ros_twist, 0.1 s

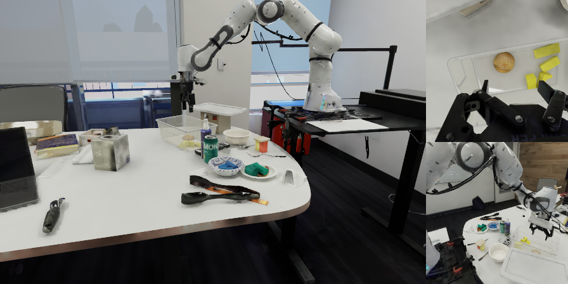R 681 -174 165, -1 1 -100, -29 96 1, 88. Camera 854 1323 476, -20 -93 -31, -98 21 0

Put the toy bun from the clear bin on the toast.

twist: {linear: {x: -0.003, y: 0.002, z: -0.221}, angular: {x: 0.00, y: 0.00, z: 0.00}}
gripper: {position: 0.088}
